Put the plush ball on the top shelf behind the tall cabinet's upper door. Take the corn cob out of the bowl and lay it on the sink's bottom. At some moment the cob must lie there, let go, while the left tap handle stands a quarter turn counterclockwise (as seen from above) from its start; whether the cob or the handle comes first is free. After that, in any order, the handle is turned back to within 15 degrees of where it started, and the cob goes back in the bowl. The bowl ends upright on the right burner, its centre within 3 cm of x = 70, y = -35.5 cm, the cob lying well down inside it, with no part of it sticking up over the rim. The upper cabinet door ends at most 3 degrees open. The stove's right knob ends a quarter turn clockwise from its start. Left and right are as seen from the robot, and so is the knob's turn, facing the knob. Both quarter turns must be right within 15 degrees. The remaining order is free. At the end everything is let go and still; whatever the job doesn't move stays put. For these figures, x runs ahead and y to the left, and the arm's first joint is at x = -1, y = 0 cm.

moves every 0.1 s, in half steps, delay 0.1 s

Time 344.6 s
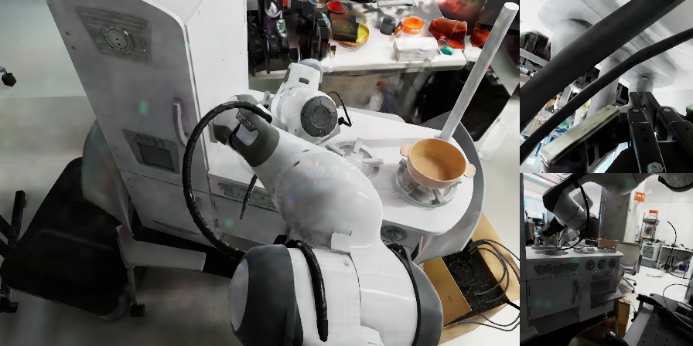C553 R507686436481563575414526457010e518611282

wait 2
R493500499499504507510
R490500497499508512510
R485500496498514519507
R483500492496518525500
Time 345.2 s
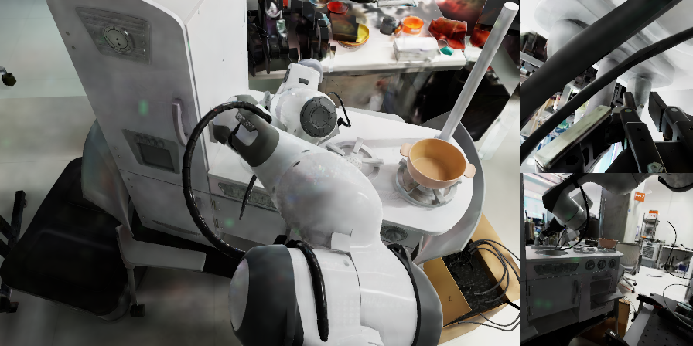C553 R506686436481563575413524457020e518611282

R483498492496520528500
R482498491496522528500
R483496492498522529500
R483494492498522529500
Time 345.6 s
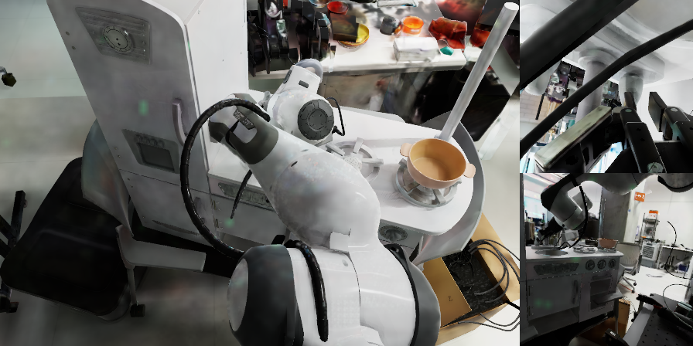C553 R504686436479562576408514464020e518611282

R481492492500518526500
R481492495500516523500
R481494495502510517500
R480498497504506514500
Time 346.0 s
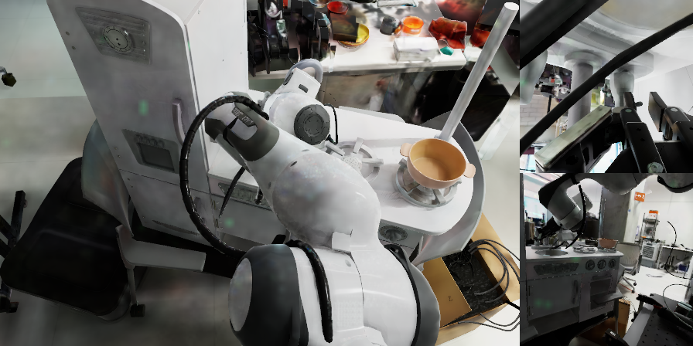C553 R501685435478560577405504470020e518611282

R480500497505504509500
R481502498507502508500
R482504501506500505500
R482504504508498503500
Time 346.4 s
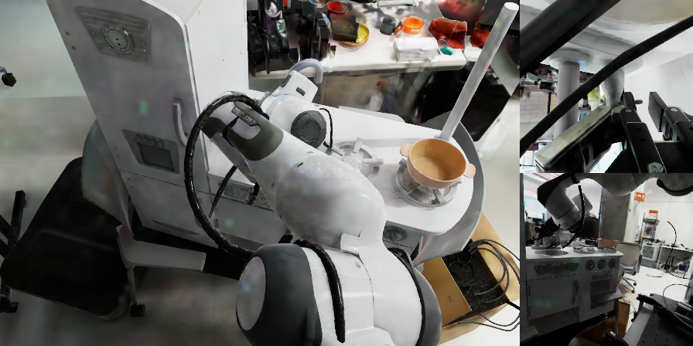C553 R498684436476556579404500471020e520612282

R488504503
R493504502
hold
hold
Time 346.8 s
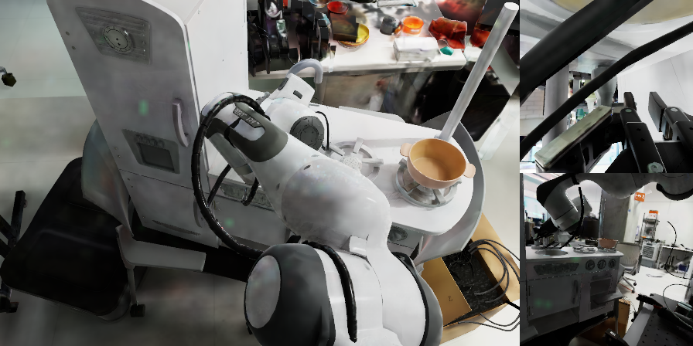C553 R496685436475554580405500470020e521614283

hold
R503490490
R506480477
R520466449497502500523
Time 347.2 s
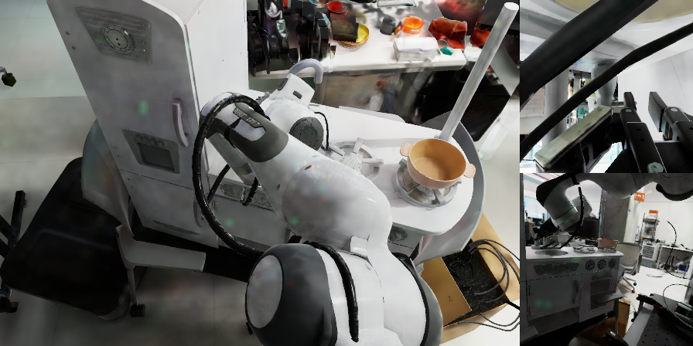C553 R496684436475553581404500471020e522613282

R532454421491502498523
R531470399474506495520
R528476403469508494511
R522494395455512493500
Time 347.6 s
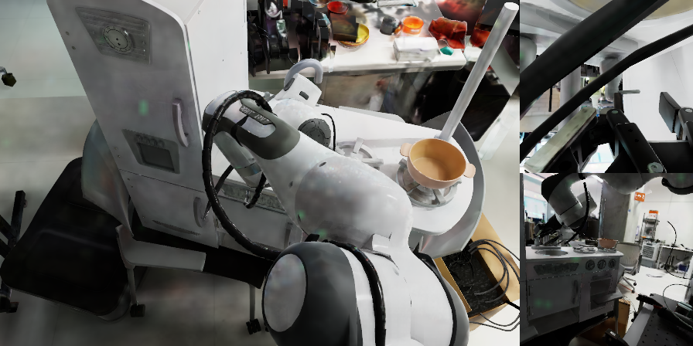C553 R500681430477555580404500472042e524606279

R520490406458516495500
R526494399451520494500
R528488413460522496500
R533494396448526495500
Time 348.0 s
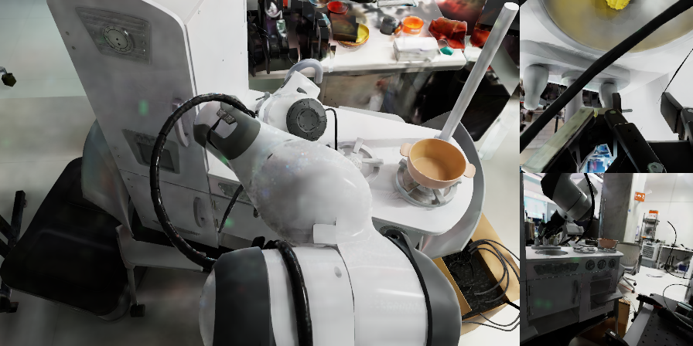C553 R501682420483571569403500476043e512593274

R537508389439530493500
R541520380431534491500
R536542409439532493500
R527562443451528494500
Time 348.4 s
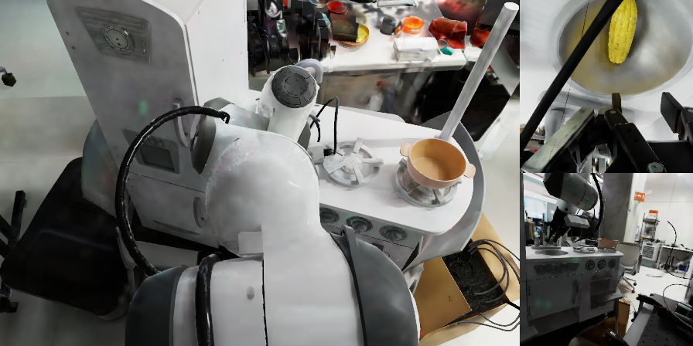C553 R504685409492586551401500484043e501587270

R520568478466522498500
R516566505477518497500
R513544516487514497500
R509520517493510499500
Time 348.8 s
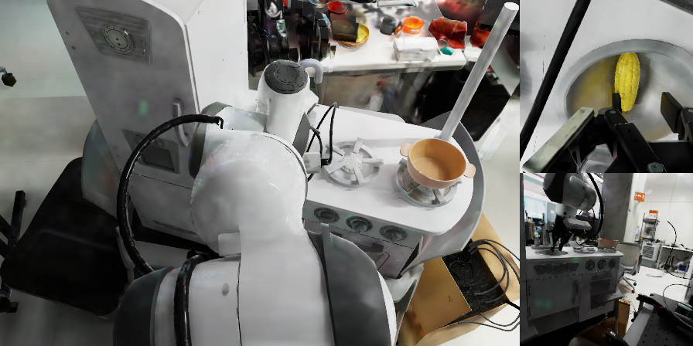C553 R507696401498595532400500494043e498590271

R507498513496508499500
R507486508497508500500
R506480505496508502500
R509482502496508502500
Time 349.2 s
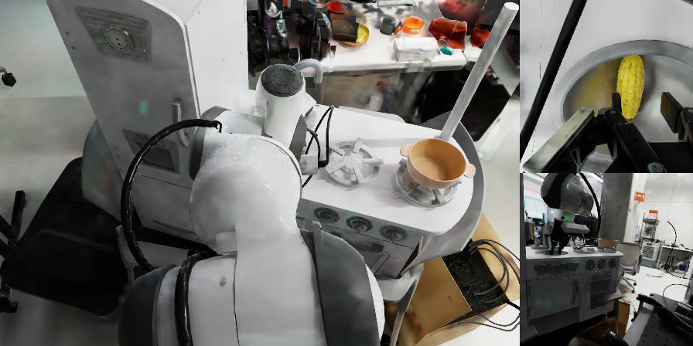C553 R507699403499595531400500495043e497594274

R506486502497506500500
R503492500
hold
R497502498
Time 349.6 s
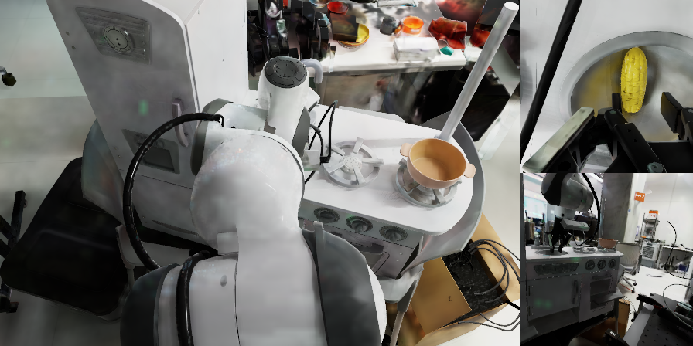C553 R508697403499596530400500498043e497594274

R497502498
hold
hold
hold
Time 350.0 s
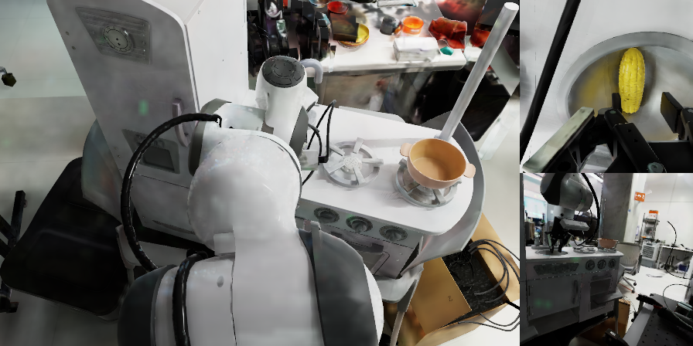C553 R507697403499596529400500498043e497594274

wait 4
R501512506
R499524512500496500500
R498544522
R497560533
R498566539
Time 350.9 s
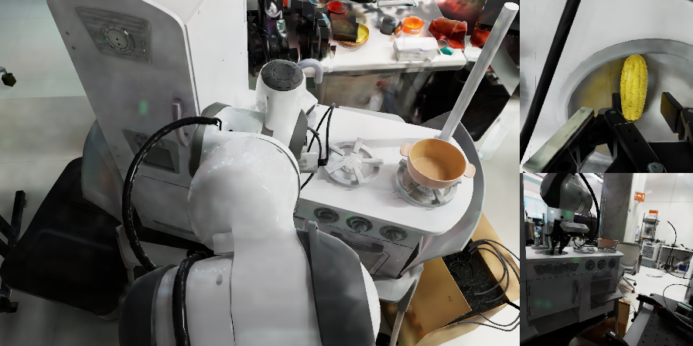C553 R508701403500596528400501497043e497596275

R498568542
R499558540505496504500
R498544539506498505500
R498524534506498505500
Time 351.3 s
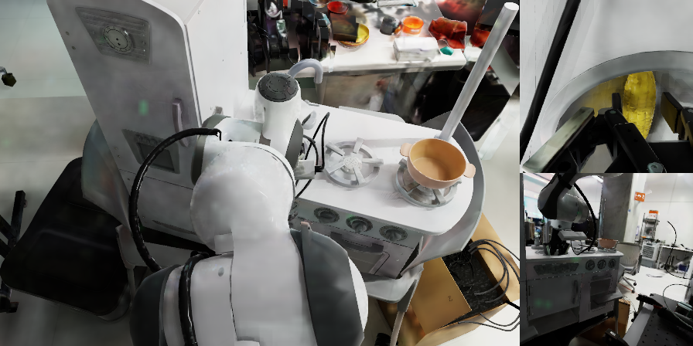C553 R508710405501596526400502496043e496603278

R496510530506498505500
R497500526508498506500
R495496522506498505500
R497496520505500507460
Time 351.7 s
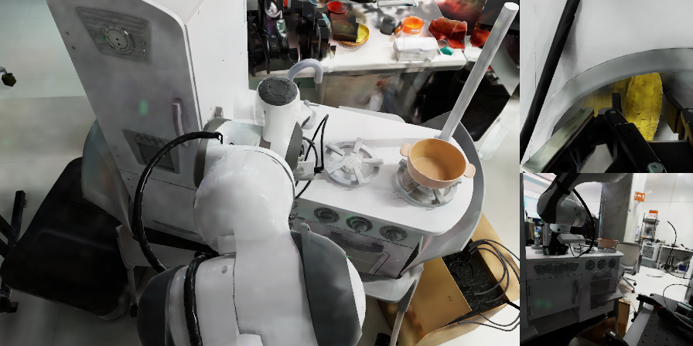C553 R508713407501596527400502496043e497606280

R496498518505500507460
R498500516505500507460
R500502510505498504468
R499502507503498502469
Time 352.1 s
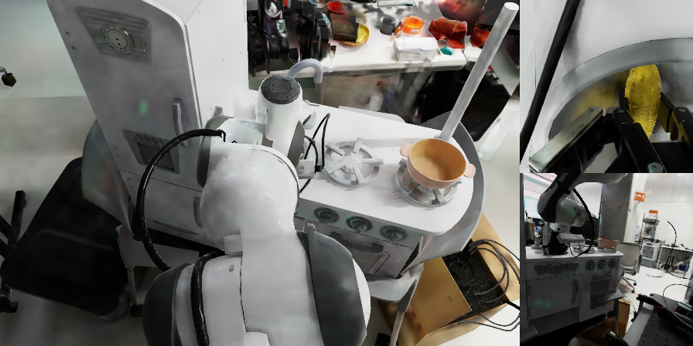C553 R508712409499596528400500496031e498607280

R498502503502498501469
R494502501
R496502499
R496502499
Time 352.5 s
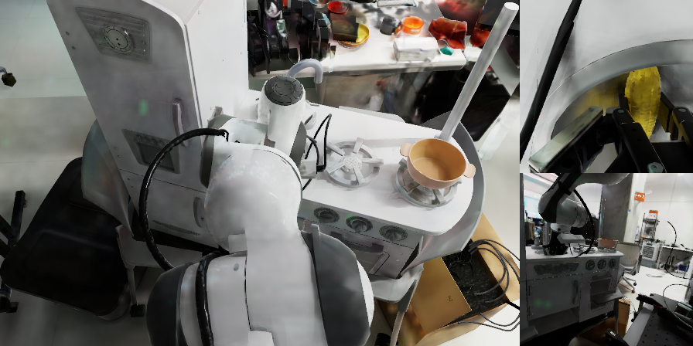C553 R508712409498596529400500496031e499607281

R497502500
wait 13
R498486499
R498470496
R499430492
R500390487
R507356478
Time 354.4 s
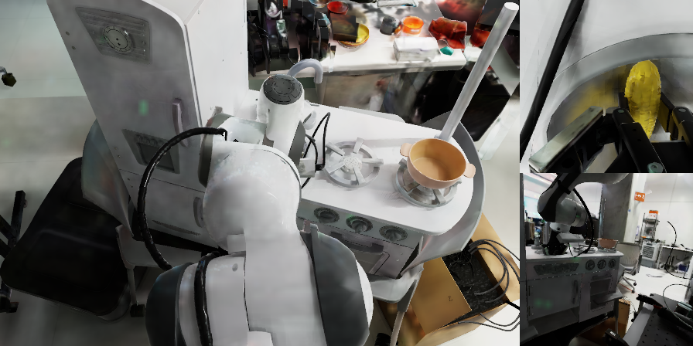C553 R507712410498595530400499495031e499607280

R520336465496504499490
R548338446491508498490
R572348432488514499490
R614372419488522499490
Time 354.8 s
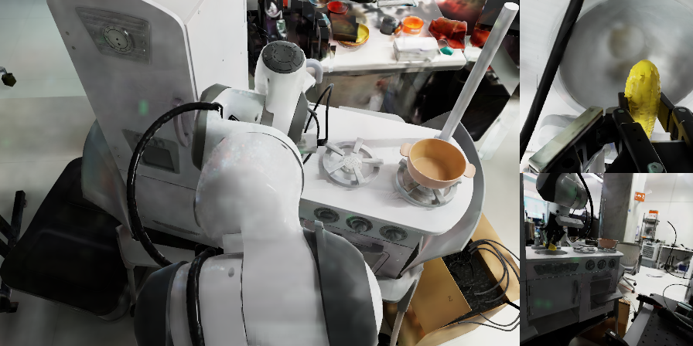C553 R507690413497594534400499495031e499598276

R646392411487530500490
R674416405487534500490
R688432404487538500490
R692440404489538501490
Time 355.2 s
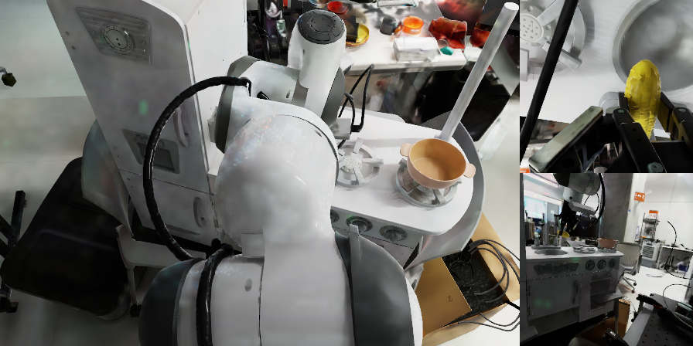C553 R526675408502594534400500506031e503589271

R689442405488540503490
R685444407489540504490
R681444409489540504490
R666456415489534504490
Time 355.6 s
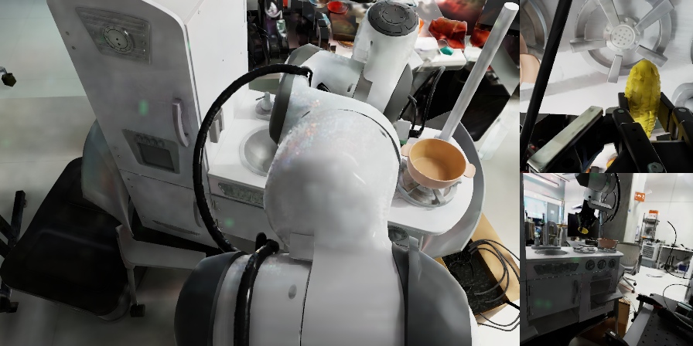C553 R554669401508594533403500524031e511585269

R651466421489530504490
R630484432492524504490
R615498441492518504490
R603518446492512504490
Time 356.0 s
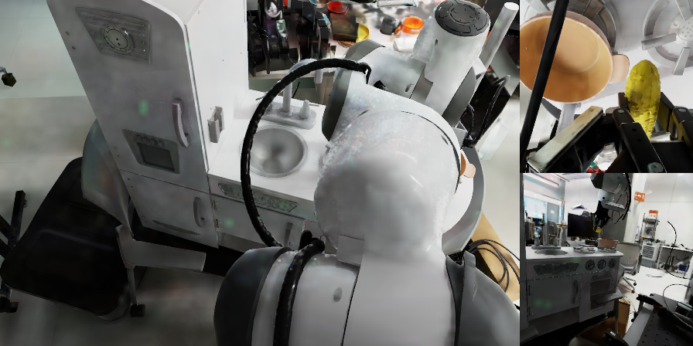C553 R577666394512594531407500536031e518584267

R597532454492508504490
R582536463493504505490
R568532472495502503490
R546516480
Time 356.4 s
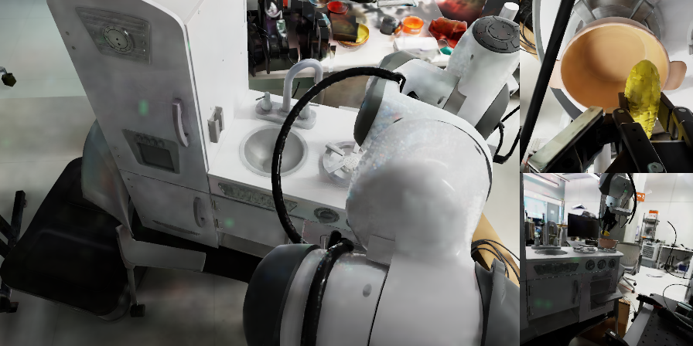C553 R590671389513595528408500540031e523586268

R527500485
R513490490
R509484489
R510484487
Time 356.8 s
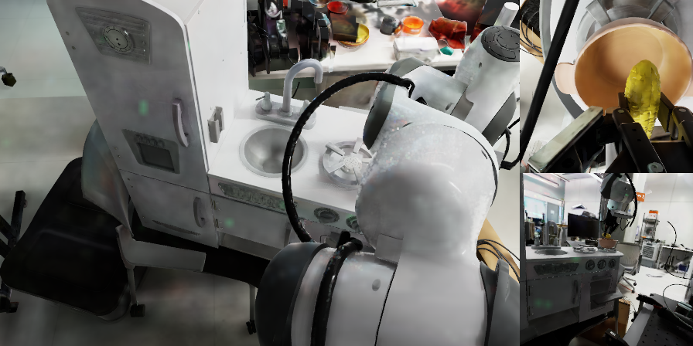C553 R593674388513595527408501539031e525588269

R512486484
R511488483
R505492484
R498494486
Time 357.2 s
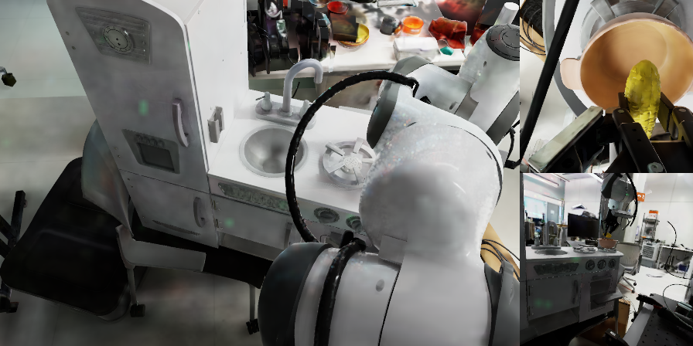C553 R595673388513595528408501540031e525588269

R493494489
R491494493
R494496495
R497498495
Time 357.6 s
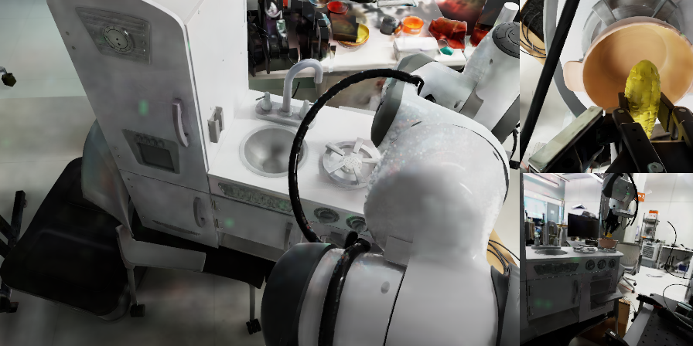C553 R594672387512596527408500540031e526588269

R501502493
R502504494
R502504494
R501502496
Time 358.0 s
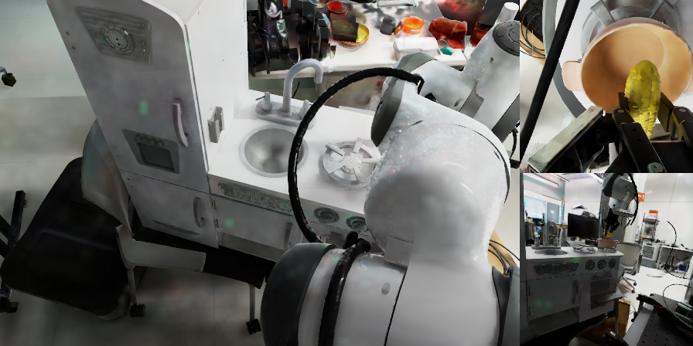C553 R594672387511596527408500540031e526588269

hold
hold
hold
hold
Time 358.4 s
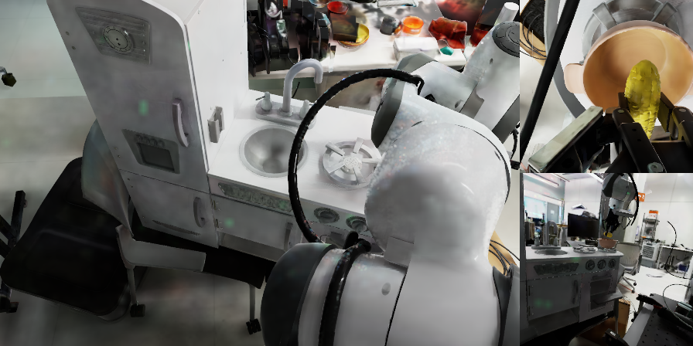C553 R594672386511596526408500540031e526587268

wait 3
R502514501
R502528501
R502548501
R505564504
R507570508
R510570510
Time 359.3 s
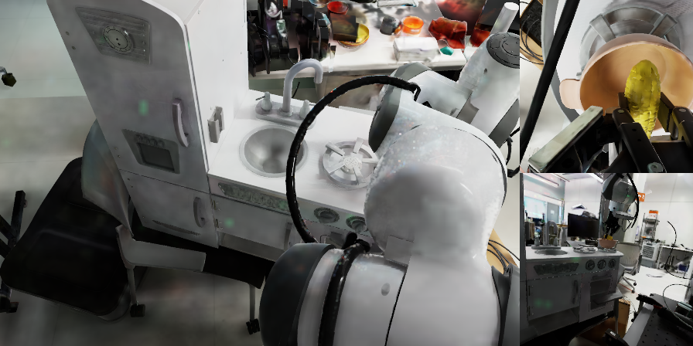C553 R593676385511596525408499540031e525587268

R513560513
R514550514
R515532517
R515520517
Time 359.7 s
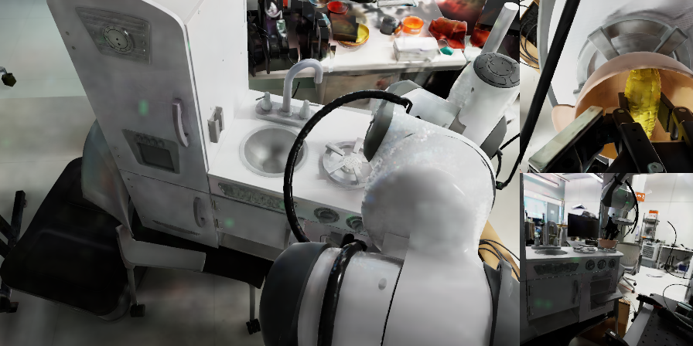C553 R592685384511596525408500540031e526589270

R514512518
R512510517
R512510517506500499514
R512510517506500499512
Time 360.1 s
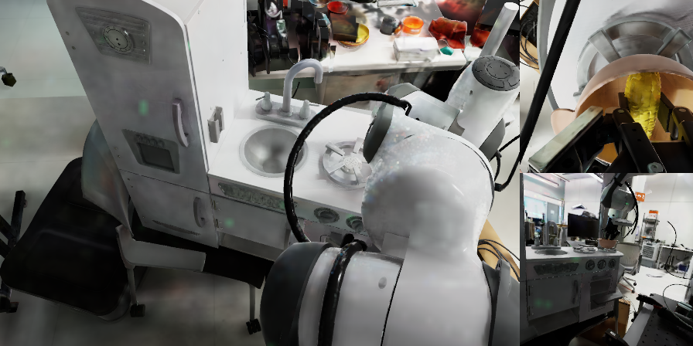C553 R593686384511596525408501540031e526590270

R512510514504500501512
R510508513503500500507
R507504511
R503500510
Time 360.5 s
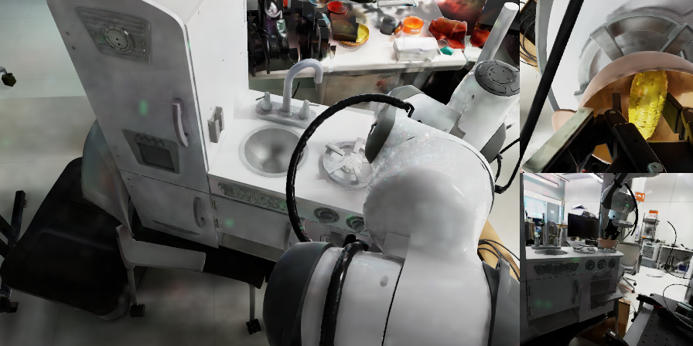C553 R594687385511596527408500540044e526591271

R499498507
R499498504
hold
hold
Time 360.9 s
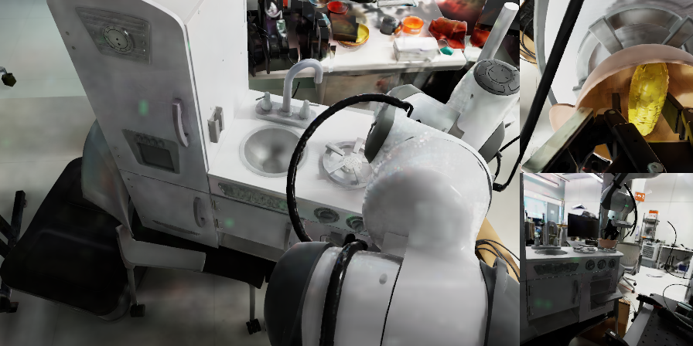C553 R594687387512596527408500540044e527592271

R498500496
R498500496
R498500496
R498500496
R498500496
R498500496
R498500496
R498500496
R498500496
R498500496
R498500496
R498500496
R498500496
R498500496
R498482493
R498462493
R497424488
R494390482
R476386453504500498486
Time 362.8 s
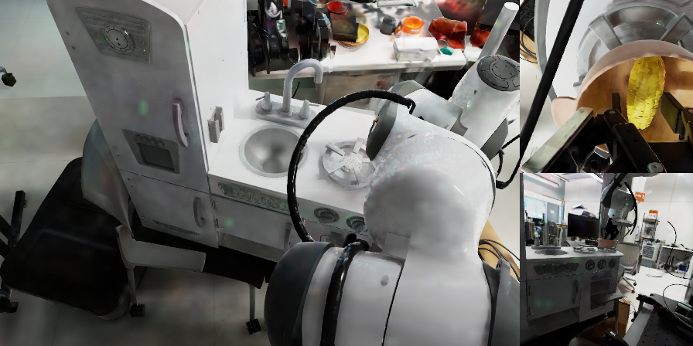C553 R594684386511595528408499540044e526590270

R454398426507498495486
R425438382511496493488
R406470355517492491500
R397514340507486488500
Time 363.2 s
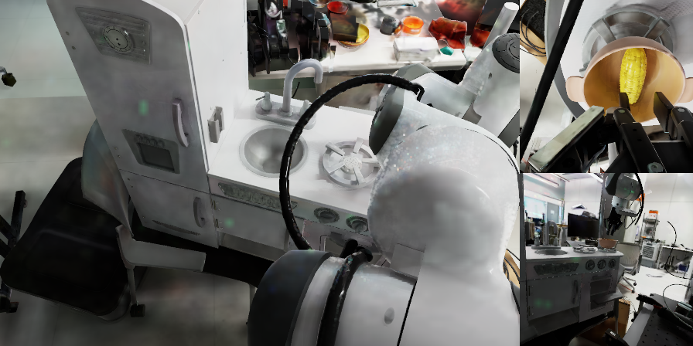C553 R590670380513594532408499539030e523579261

R394546330496478486500
R412574350480474484500
R433584381472470483500
R455586409466472481500
